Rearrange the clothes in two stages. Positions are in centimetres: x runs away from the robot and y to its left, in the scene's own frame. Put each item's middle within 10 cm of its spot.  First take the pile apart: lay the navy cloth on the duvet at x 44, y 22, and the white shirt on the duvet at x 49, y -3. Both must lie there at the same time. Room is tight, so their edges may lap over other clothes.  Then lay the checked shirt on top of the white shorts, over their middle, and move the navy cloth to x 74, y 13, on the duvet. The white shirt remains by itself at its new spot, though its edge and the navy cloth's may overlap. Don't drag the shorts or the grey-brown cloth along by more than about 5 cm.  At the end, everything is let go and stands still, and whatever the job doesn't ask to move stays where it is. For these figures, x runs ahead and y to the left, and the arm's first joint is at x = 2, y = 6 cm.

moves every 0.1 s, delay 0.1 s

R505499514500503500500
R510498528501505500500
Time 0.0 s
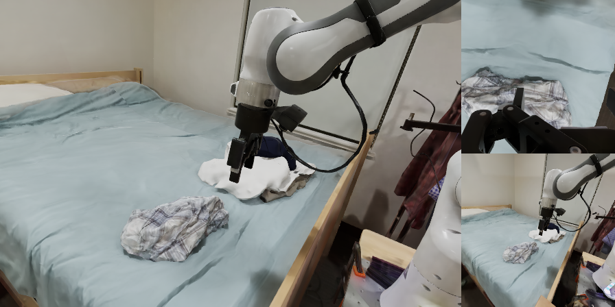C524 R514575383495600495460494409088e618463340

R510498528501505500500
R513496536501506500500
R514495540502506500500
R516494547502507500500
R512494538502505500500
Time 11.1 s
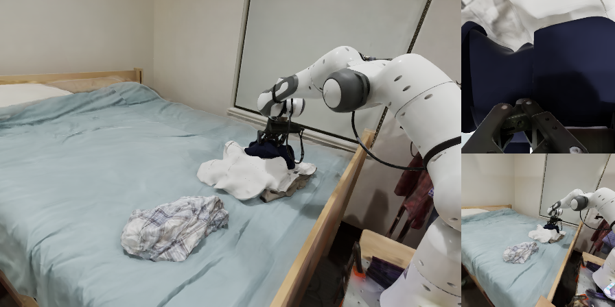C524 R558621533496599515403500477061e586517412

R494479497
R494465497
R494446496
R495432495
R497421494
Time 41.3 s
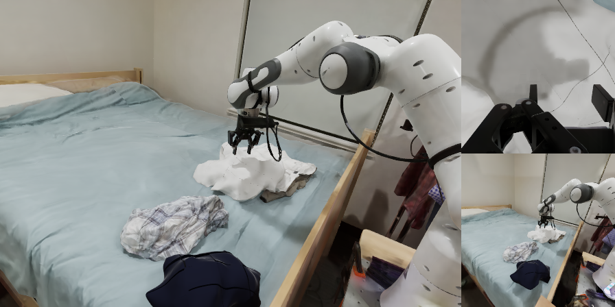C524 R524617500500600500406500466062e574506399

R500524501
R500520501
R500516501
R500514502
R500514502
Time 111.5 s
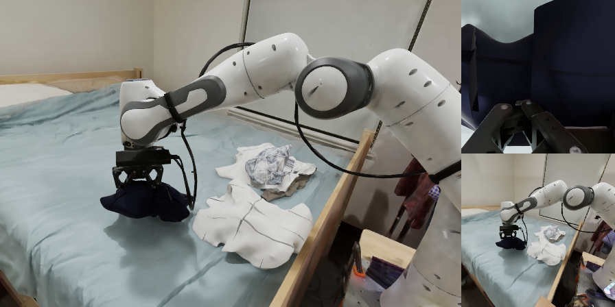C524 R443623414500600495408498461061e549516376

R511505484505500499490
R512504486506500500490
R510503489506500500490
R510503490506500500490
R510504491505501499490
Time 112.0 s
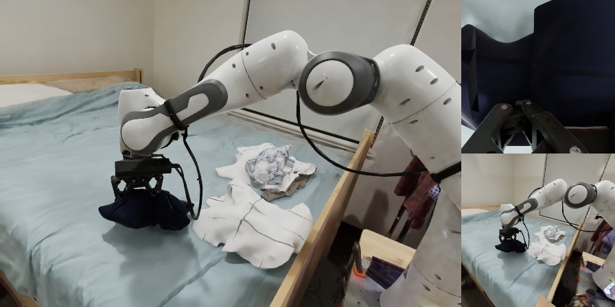C524 R444625410500600495408498461061e549514375

R510507491505501499490
R510509491505501499490
R511510490505500499490
R511511490505500499490
R510511490504500499490
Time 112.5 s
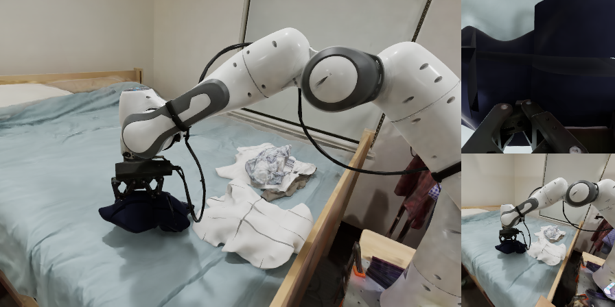C524 R445625409499600496408498461061e550512374

R510511491504500498490
R510511491504500498490
R509510492504500498490
R509510492504500498490
R509510492504501498490
R509510492504501498490
R509510492504500498490
R509510492504500498527
R509510492504500498527
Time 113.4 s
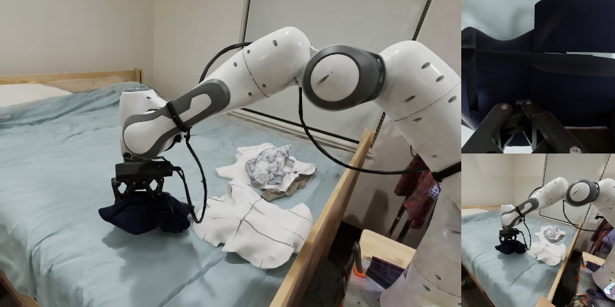C524 R445625408499600496408498461061e550512374

R509510492504500498527
R509510492504500498526
R508509494504500499517
R507506496503500499508
R505503499
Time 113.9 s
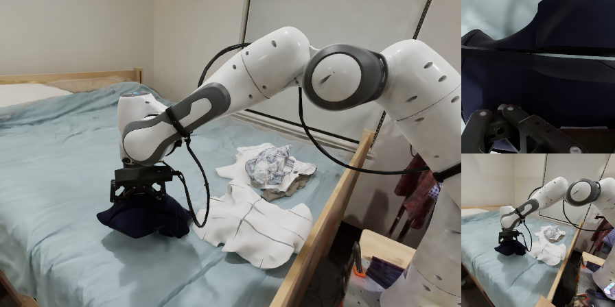C524 R446627406500600500408500461088e549511372

R505502501
R503502502
R503502502
R502502502
R501502501
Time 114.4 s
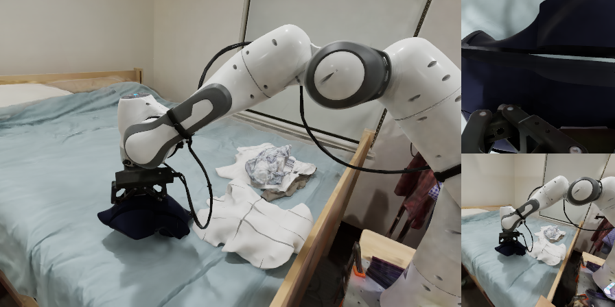C524 R447627406500600500408501461088e550510371

hold
R500487501
R500473501
R500453501
R500436501
R501422500
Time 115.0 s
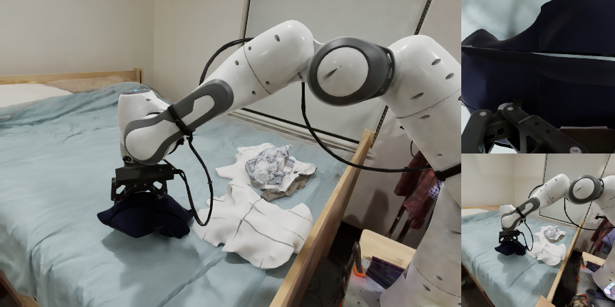C524 R447621406500600501408500461088e552506371

R502415499
R506414495
R509416491
R515420486497500500500
R521423481496500500500
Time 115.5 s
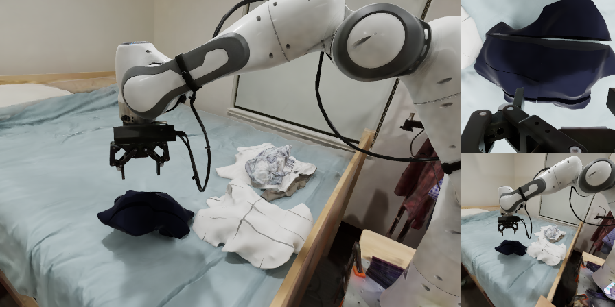C524 R448596407500600503408501461088e558495368

R527427476496500500500
R531429474496499500500
R529439475497499500500
R526449478497499500500
R518466483497499499500
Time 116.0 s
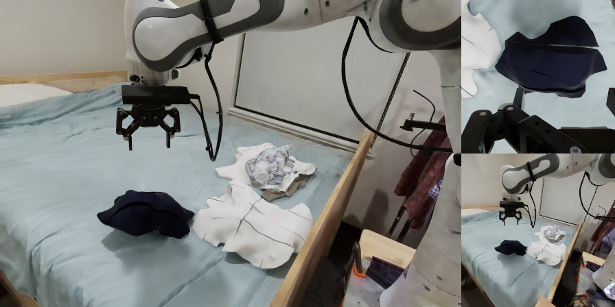C524 R457572402500600503408501462088e568483363

R510480487497499499500
R504489490497499500500
R500493491496499500500
R498492492497499500500
R496490493497499501500
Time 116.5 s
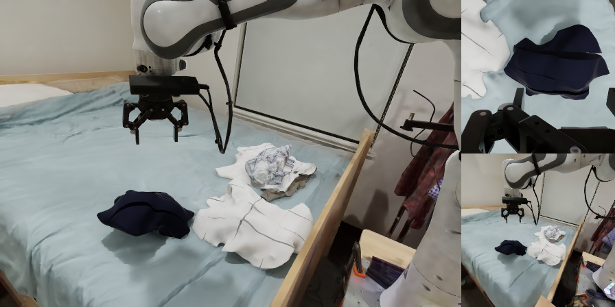C524 R461568400501600502408502462088e573479361

R497490494
R497491497
R498493500
R498497502
R498500502
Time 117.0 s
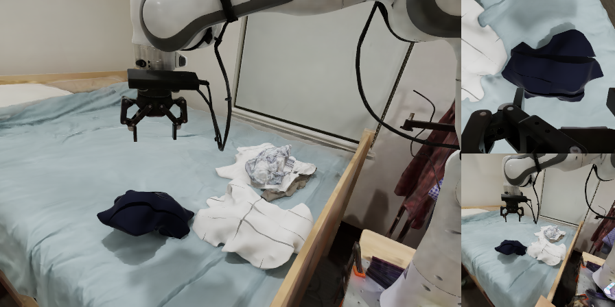C524 R460565398500600501408501462088e573479360

R498502502
R498503501
R498503501
R498503501
R498502501
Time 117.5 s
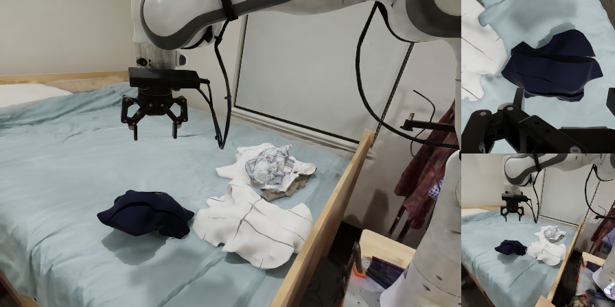C524 R461565398500600500408500461088e573479361

R498501501
hold
hold
hold
hold
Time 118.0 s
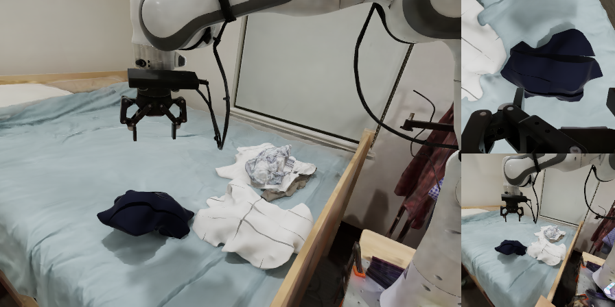C524 R460566399500600500408500461088e573479361

hold
hold
hold
hold
hold
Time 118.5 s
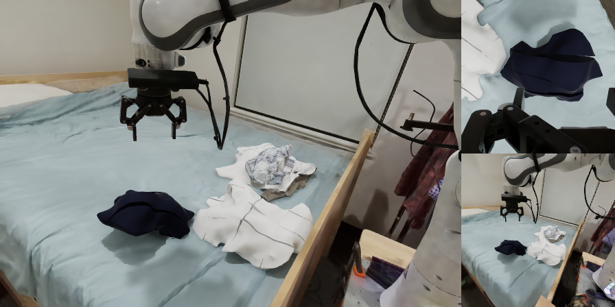C524 R460566399500600500408500461088e572479361

hold
hold
hold
hold
hold
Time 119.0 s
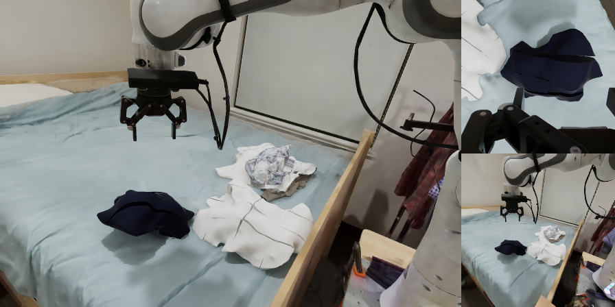C524 R460566399500600500408500461088e572479361

done
